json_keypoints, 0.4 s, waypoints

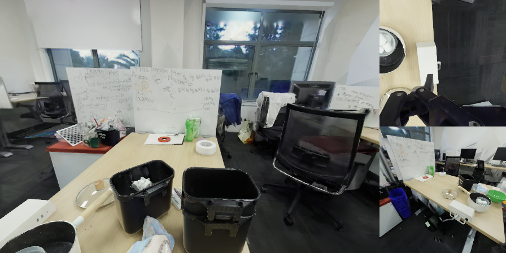R 358 137 412, -4 23 -97, -19 95 24, 88. Camera 301 -423 474, 91 26 -31, 29 -96 4
{"arm": {"points": [362.6, 108.8, 528.3, 367.9, 85.1, 398.9, 347.8, 188.5, 424.5]}}

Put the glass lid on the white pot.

{"arm": {"points": [419.9, 91.9, 497.6, 426.6, 71.6, 367.7, 402.2, 173.5, 395.8]}}
